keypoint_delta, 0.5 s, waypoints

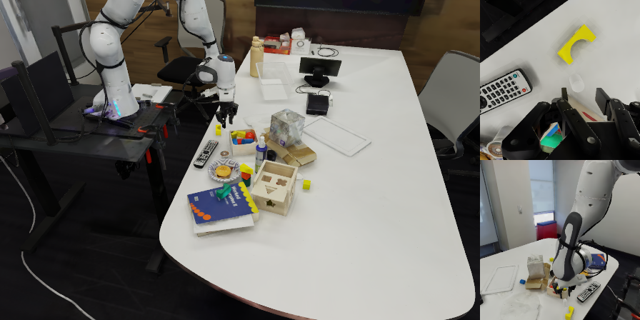R -63 877 1377, -1 100 0, 69 0 72, 45. Camera 955, 0 63 78, 100 0 0

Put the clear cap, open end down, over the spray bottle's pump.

R500511503496500495504500500
